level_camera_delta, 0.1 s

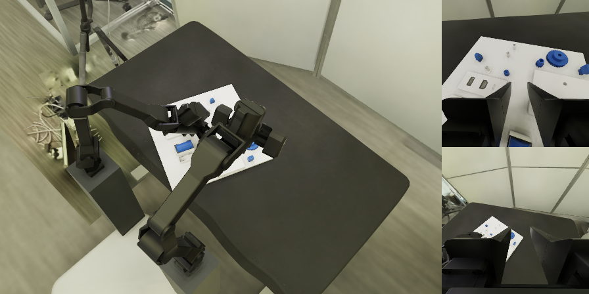R 95 789 540, 40 55 73, 86 5 -50, 33. L -46 1110 741, 58 69 42, 60 -1 -80, 27. Camera 1178, 0 86 51, 100 0 0

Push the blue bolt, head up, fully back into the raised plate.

R500500500500500500501 L433512522498492502499
